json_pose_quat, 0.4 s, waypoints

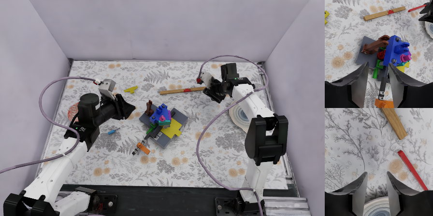R 499 -231 76, 40 31 -86, 85 -46 24, 31. L 360 158 210, 75 -53 -40, -35 -83 44, 34. Camera -5 10 909, 46 2 -89, 2 -100 0
{"right": {"position": [0.499, -0.231, 0.076], "rotation": [0.021, -0.814, -0.518, -0.262], "gripper": 0.031}, "left": {"position": [0.360, 0.158, 0.210], "rotation": [0.292, 0.835, -0.047, 0.464], "gripper": 0.034}}

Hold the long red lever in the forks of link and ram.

{"right": {"position": [0.553, -0.342, 0.062], "rotation": [-0.110, -0.683, -0.712, -0.117], "gripper": 0.030}, "left": {"position": [0.328, 0.171, 0.233], "rotation": [0.431, 0.770, 0.040, 0.469]}}
